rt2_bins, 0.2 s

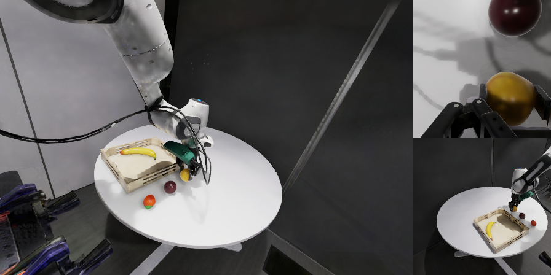R 653 -83 45, -1 -1 -100, 1 100 -1, 56. Camera 196 -428 532, 77 47 -44, 59 -78 20

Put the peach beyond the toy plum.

0 128 128 121 127 128 128 206
